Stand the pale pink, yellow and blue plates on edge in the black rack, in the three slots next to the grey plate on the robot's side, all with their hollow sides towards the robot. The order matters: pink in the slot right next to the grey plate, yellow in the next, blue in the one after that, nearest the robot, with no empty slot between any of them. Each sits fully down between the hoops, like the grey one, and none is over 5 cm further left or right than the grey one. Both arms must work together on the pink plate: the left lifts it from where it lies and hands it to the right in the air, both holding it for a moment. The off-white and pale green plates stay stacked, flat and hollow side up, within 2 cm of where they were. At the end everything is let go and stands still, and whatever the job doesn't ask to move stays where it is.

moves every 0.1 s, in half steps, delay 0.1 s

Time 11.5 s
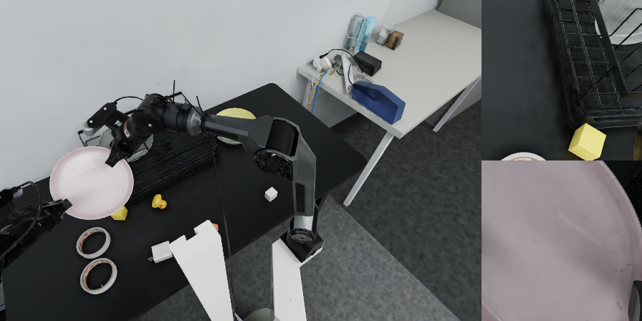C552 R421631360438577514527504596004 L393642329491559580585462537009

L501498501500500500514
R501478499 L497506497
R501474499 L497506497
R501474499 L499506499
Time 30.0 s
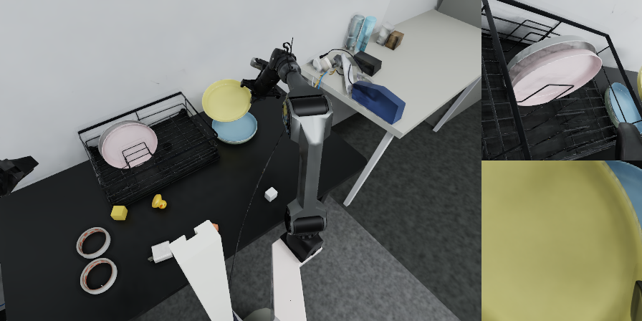C552 R509653443464588531593534509002 L384617342522539589572432512023

R437408473532462481499
R434412471533462479499
R434418468532464478499
R434420468533464479499
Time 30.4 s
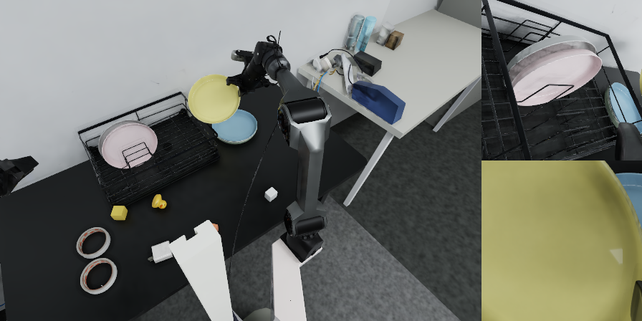C552 R497643438467587536592521534002 L384617342522539589572432512023

R434424468532464481499
R433426469533464482499
R454440481525476488499
R456442480528476488499
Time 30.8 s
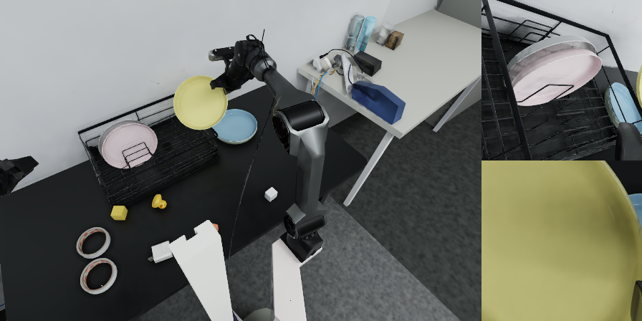C552 R485636431468586541584506554002 L384617342522539589572432512023

R448438476529474487499
R463444484525480491499
R456444477527476489499
R447442472529472487499
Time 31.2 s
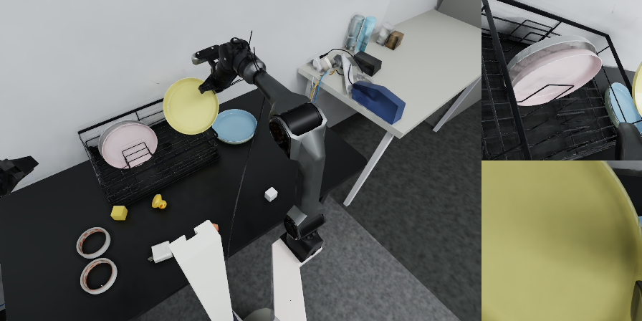C552 R479633428469584544577495564002 L384617342522539589572432512023

R461446483525480491499
R454444479528478491499
R446442473531474491499
R437438468536470488499
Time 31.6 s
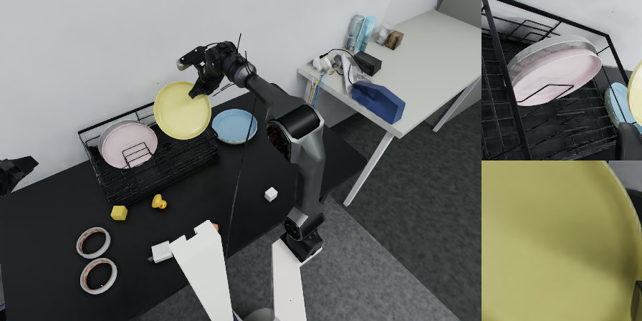C552 R470629423469581549565481573002 L384617342522539589572432512023

R430438461538466486499
R428438462538466486499
R430438464539466488499
R431440465539468488499
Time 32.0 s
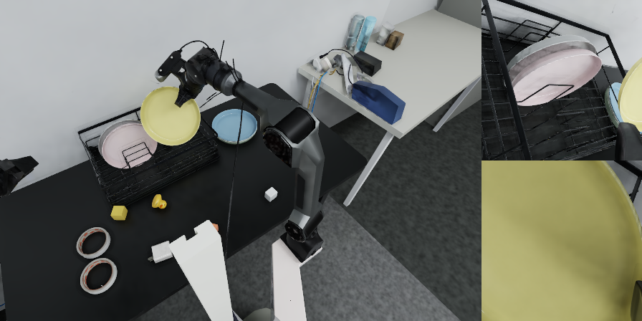C552 R457625415465576555545462581002 L384617342522539589572432512023

R430446466539468488499
R427450467539468488499
R426456468539468488499
R426462468539470488499
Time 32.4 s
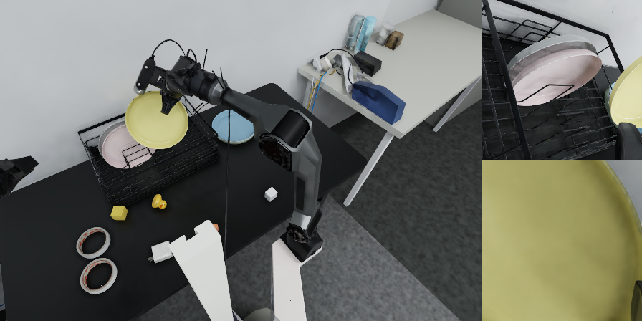C552 R445621408460568561525444579002 L384617342522539589572432512023

R426464468539470488499
R423466471539470488499
R424468472539470488499
R449468484531480494499
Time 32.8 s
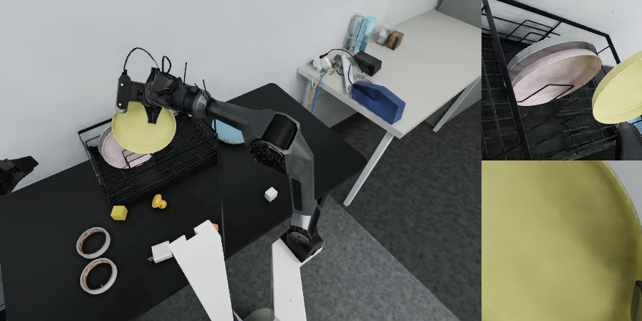C552 R432621402454561565504429570002 L384617342522539589572432512023

R456472488528484494499
R456474491527484495499
R456474491527484495499
R469474495521490498499
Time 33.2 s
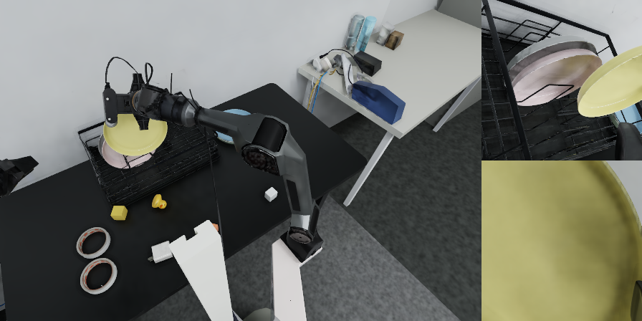C552 R425622399451556567492421561002 L384617342522539589572432512023

R473472496518492501499
R476470499517492500499
R477470501516492501499
R479472499516494501499
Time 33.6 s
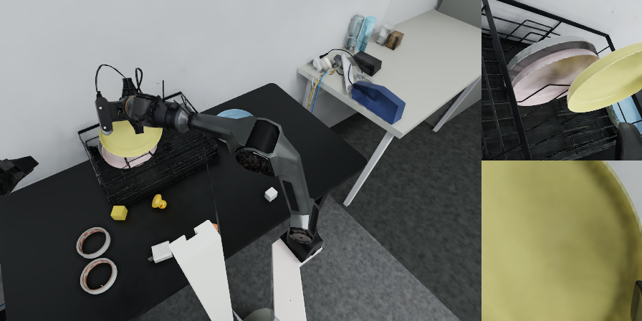C552 R420623397449553568487417555002 L384617342522539589572432512023

R482472499514494502499
R483470500514494502499
R483470500514494502499
R484470499513496501499
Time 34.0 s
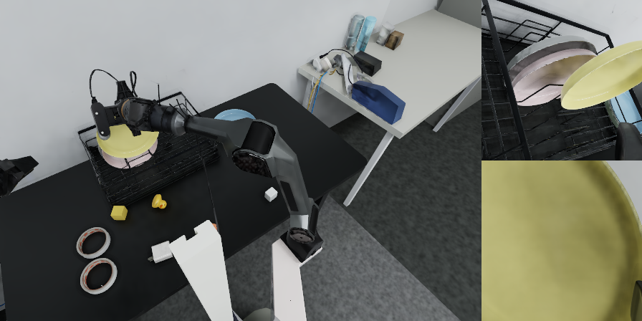C552 R418624397447551568483415551002 L384617342522539589572432512023

R490470502511498503499
R494468503507500504499
R500468506507500504499
R502466507506500506499
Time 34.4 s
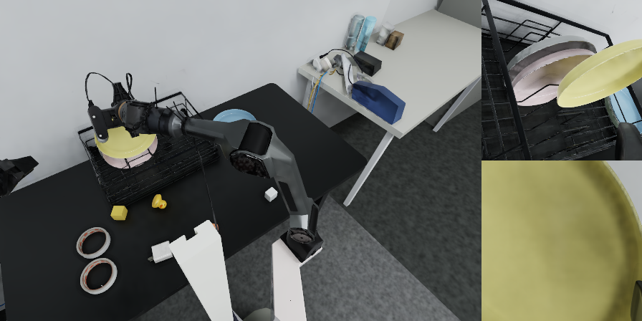C552 R416624396447550568481414548002 L384617342522539589572432512023

R502468507506502506499
R502468507506502506499
R503472506504502504499
R504482504
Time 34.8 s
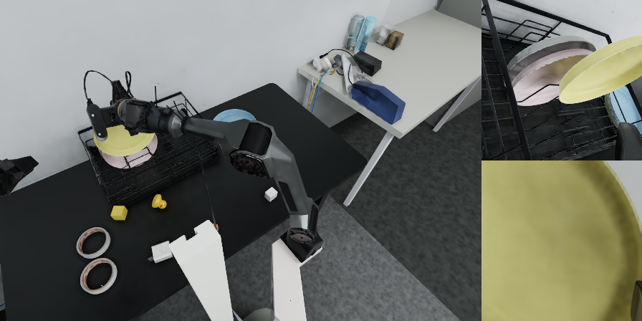C552 R415622396446548569482413546002 L384617342522539589572432512023

R504490504
R506494503
R504494501
R503496500
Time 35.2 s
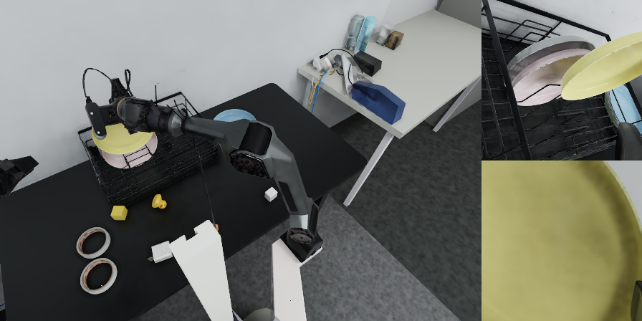C552 R415621397446547569482413546002 L384617342522539589572432512023

R503496500
hold
hold
hold
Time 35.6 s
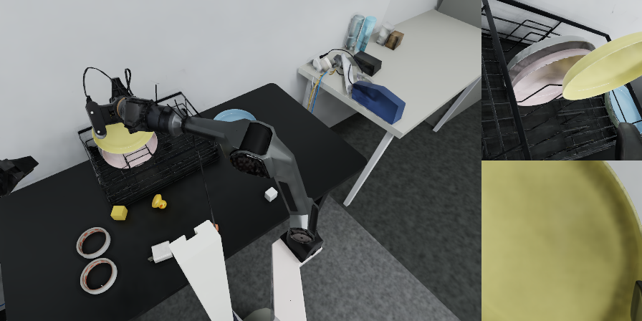C552 R416620397446547570483413546002 L384617342522539589572432512023

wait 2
R494516500506500506499
R487532502512498508499
R489546497509498508499
R490552493503496506499
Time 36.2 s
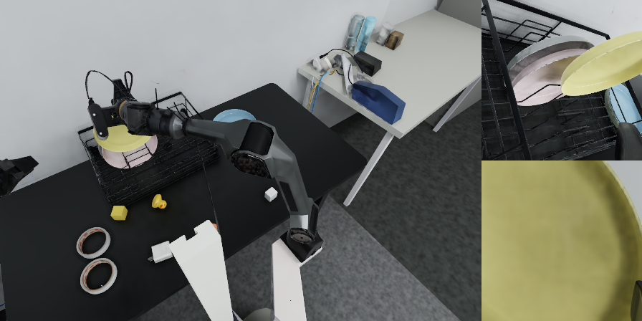C552 R416623398445542572485410541002 L384617342522539589572432512023

R494554489
R497556489
R497562492
R497568494
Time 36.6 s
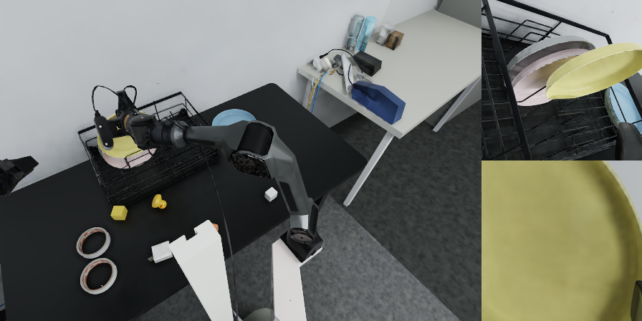C552 R416631397444541572486410541002 L384617342522539589572432512023

R497570494
R496570496496500499499
R497566497
R497552497
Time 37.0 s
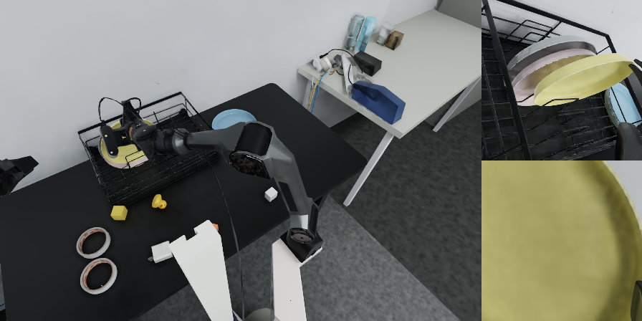C552 R416637397443540572488409540002 L384617342522539589572432512023

R500546497
R500542497
R500544497
R501544499
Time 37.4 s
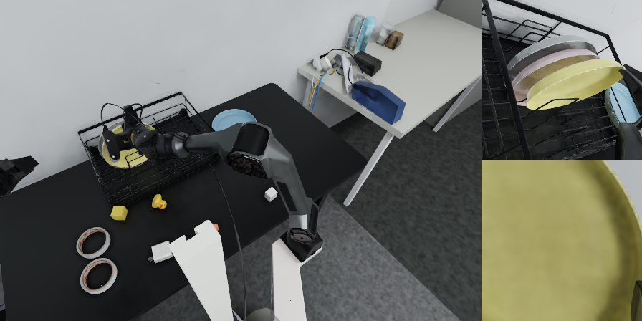C552 R415641396443540572488410541002 L384617342522539589572432512023

R501544499497500494499
R501544499497500494499
R501542499
R501536499
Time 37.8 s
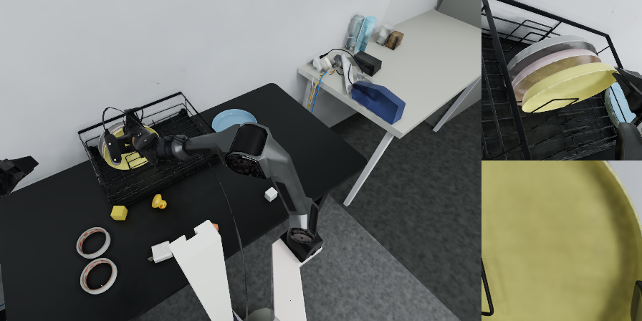C552 R415645396443540571487410541002 L384617342522539589572432512023

R503532500
R503528500
R503526500
R503526500
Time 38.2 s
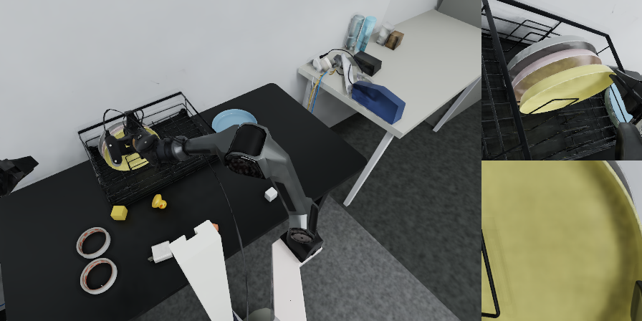C552 R415645396443540571487410541002 L384617342522539589572432512023

R503526500
R503522500
R503514500
R501504501
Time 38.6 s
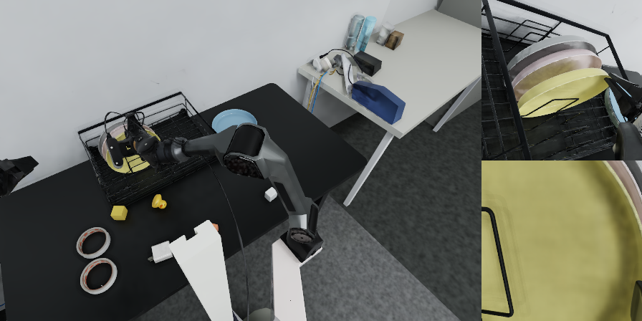C552 R415648396443542571486410542002 L384617342522539589572432512023

hold
hold
R500502500500500500514
R500502500500500500513
R500500500500500500509
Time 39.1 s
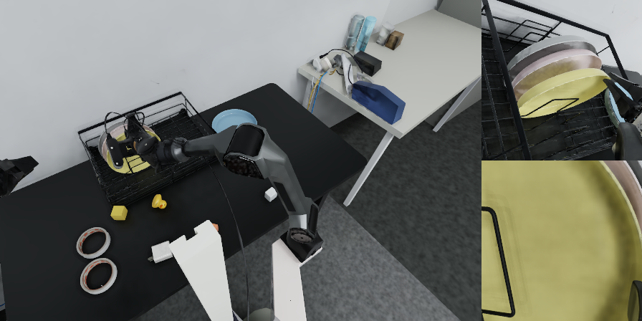C552 R415648396443542571486410542013 L384617342522539589572432512023

hold
hold
hold
R517488485
R530476471497502500500
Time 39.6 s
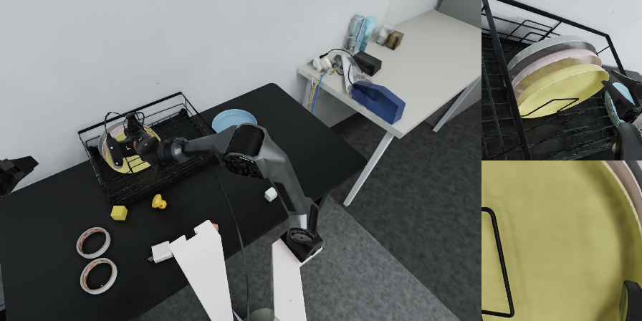C552 R416648396443542571485410542014 L384617342522539589572432512023

R546476480490512504500
R557478499483520509500
R566492521475530512500
R572502535469534512500
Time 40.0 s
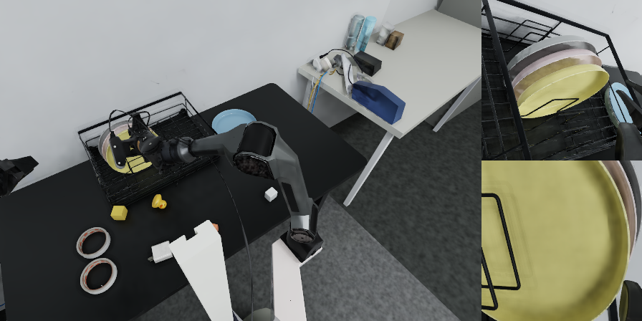C552 R423645393447545571492413549014 L384617342522539589572432512023

R576506545466538512500
R578508546465540514500
R578510546465540514500
R578512543466540515500
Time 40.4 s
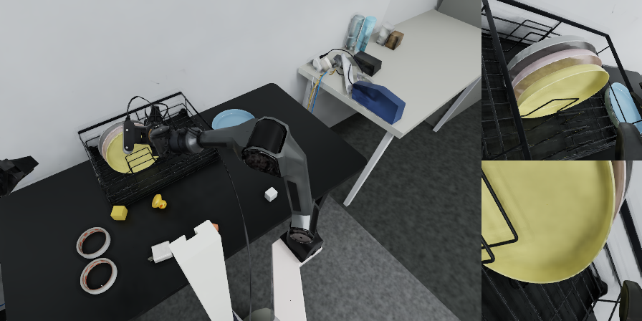C552 R434646400459555572511424564014 L384617342522539589572432512023

R576510542468538514500
R575510540468538514500
R575512538468538514500
R575510538468538516500
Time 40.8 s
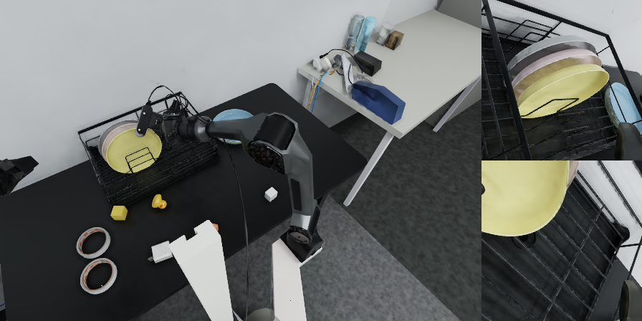C552 R447649407471566569531438572014 L384617342522539589572432512023

R572508538469538518500
R569506538471538519500
R566508535471538519500
R567508534471538519500
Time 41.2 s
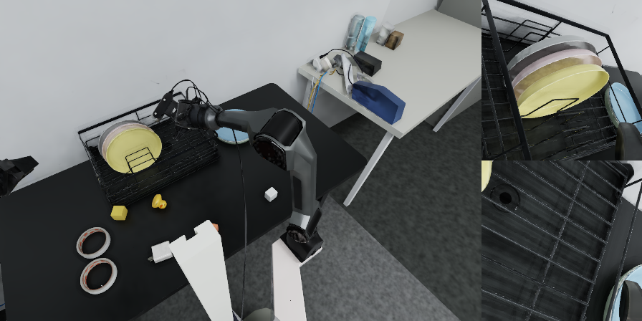C552 R459652414480575563553454572014 L384617342522539589572432512023

R567510534471536519500
R566510532471536519500
R566512532471536519500
R563512532472536521500
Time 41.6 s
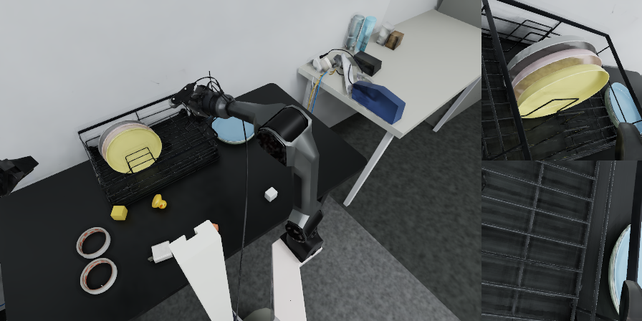C552 R470654419485583554570470565014 L384617342522539589572432512023

R563518532472536521500
R563522532471536522500
R562526531469536521500
R562530531469534521500
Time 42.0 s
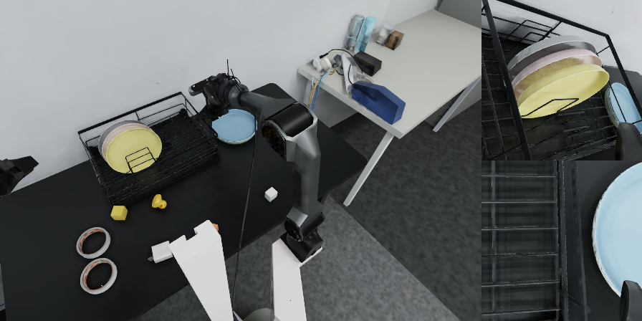C552 R481657424487589544585488551014 L384617342522539589572432512023

R560530530471534522500
R562532528472534523500
R562532528472534523500
R560532530472534523500
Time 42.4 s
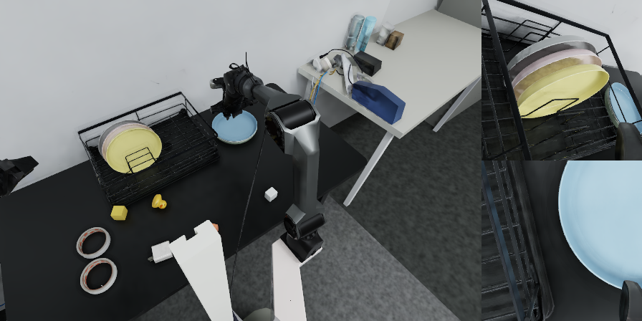C552 R494662429484594531595506529014 L384617342522539589572432512023

R560534530474534525500
R562536528472534526500
R560536527474534528500
R561536525474534528500
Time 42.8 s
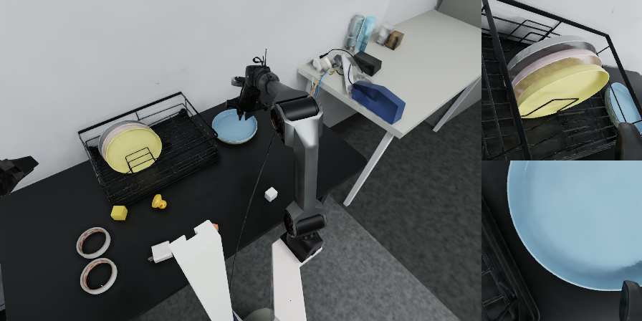C552 R504667433478595521598520509014 L384617342522539589572432512023

R556534523477530527500
R547532520481526526500
R539526517485520522500
R522514512492512514500
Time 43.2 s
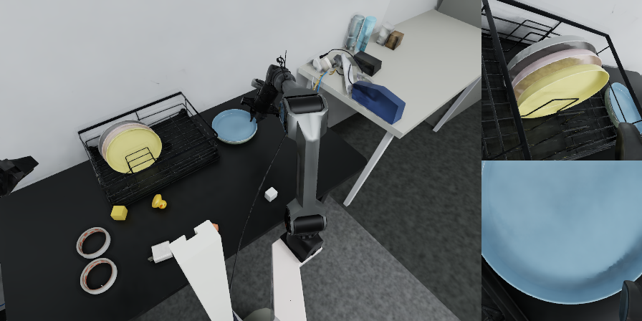C552 R514673436469594513594533487014 L384617342522539589572432512023

R516510509495510511500
R514510508495508511500
R516512509493508510500
R516512509493508510500
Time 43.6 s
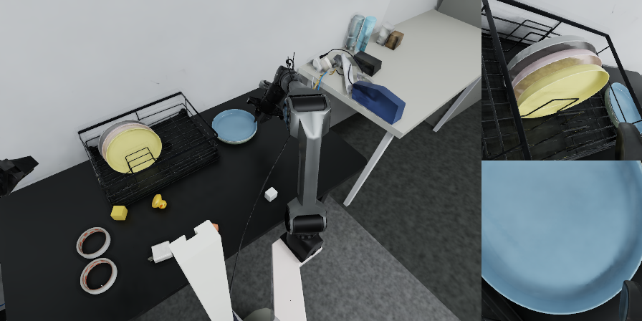C552 R517676438465593512590537479014 L384617342522539589572432512023

R514510508495508509500
R512508508496508510500
R512506508496506510500
R512506508496506510500
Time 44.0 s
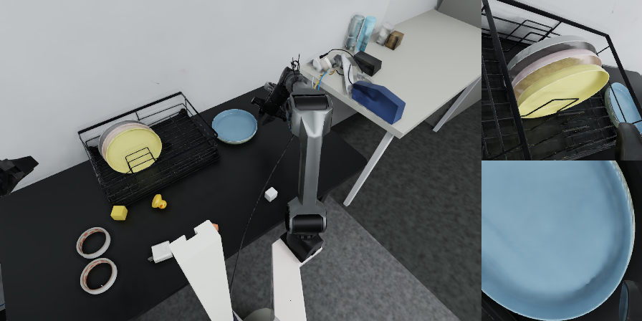C552 R520678438461592510587540472014 L384617342522539589572432512023

R507504507497504506500
R500502506
R497500506
R496500504
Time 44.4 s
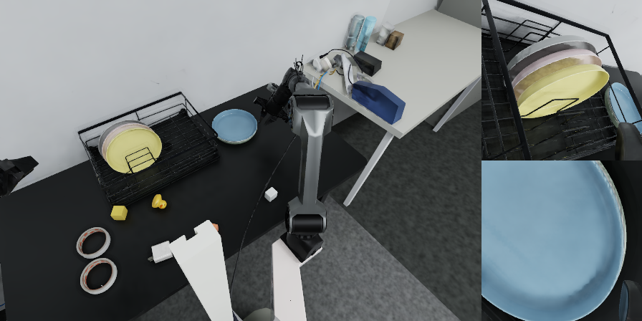C552 R521678439460591510586541471014 L384617342522539589572432512023

R497500503
hold
hold
hold
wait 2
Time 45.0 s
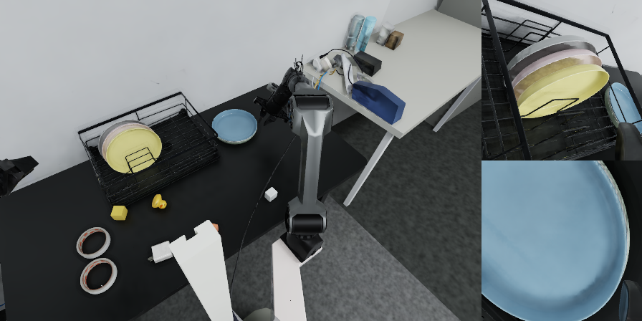C552 R521678439459591510586542470014 L384617342522539589572432512023

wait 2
R493518504
R486532506501498501500
R486530506
R483530506
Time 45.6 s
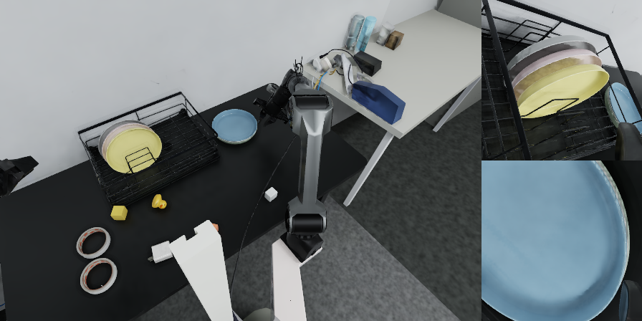C552 R521681440459591509586542470014 L384617342522539589572432512023

R483530503
R483530503
R486526500
R487524502
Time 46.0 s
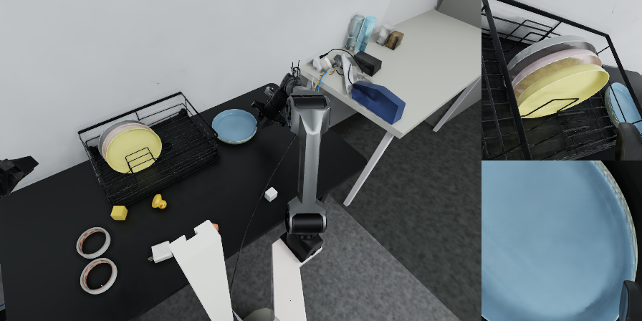C552 R518685440458590509586543471014 L384617342522539589572432512023

R489522500
R489522500
R490518499
R492514500
